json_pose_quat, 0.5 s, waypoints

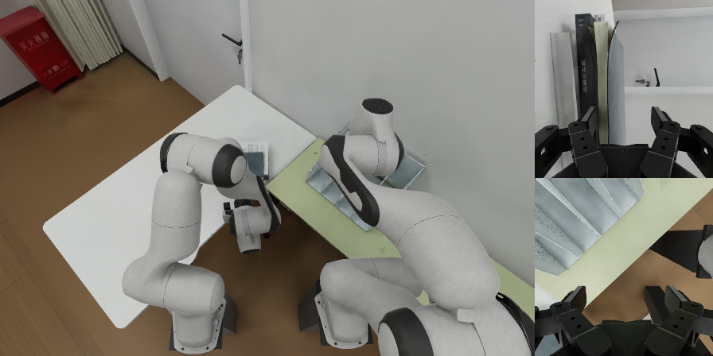R 317 -242 337, -4 0 -100, -100 -3 4, 85. L 483 118 67, 98 16 -10, 10 -1 99, 59. Camera -141 27 1154, 50 -2 -86, -3 -100 1
{"right": {"position": [0.317, -0.242, 0.337], "rotation": [0.013, 0.716, -0.698, -0.015], "gripper": 0.085}, "left": {"position": [0.483, 0.118, 0.067], "rotation": [0.430, 0.488, 0.558, 0.515], "gripper": 0.059}}

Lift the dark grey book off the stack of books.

{"left": {"position": [0.494, 0.118, 0.062], "rotation": [0.429, 0.484, 0.571, 0.506], "gripper": 0.060}}
